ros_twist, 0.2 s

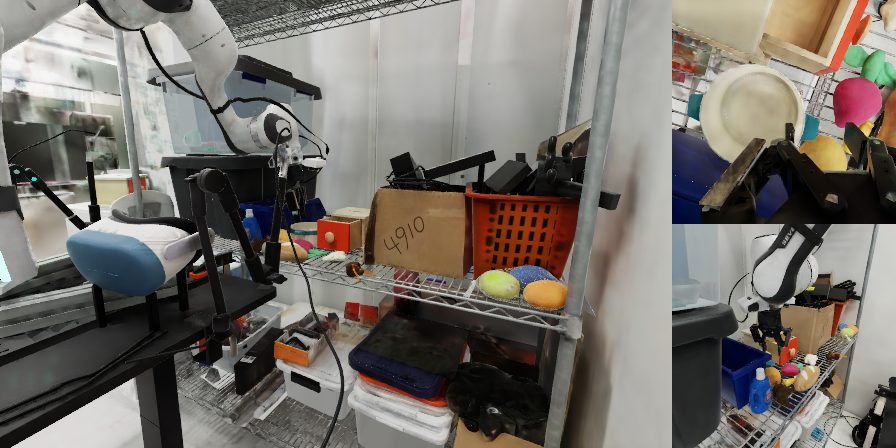R 701 -58 99, 7 -17 -98, -93 -37 0, 50. Camera -112 -693 287, 84 51 -20, 52 -85 0

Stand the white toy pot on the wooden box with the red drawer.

twist: {linear: {x: 0.002, y: 0.007, z: -0.026}, angular: {x: 0.02, y: 0.03, z: -0.49}}
gripper: {position: 0.051}
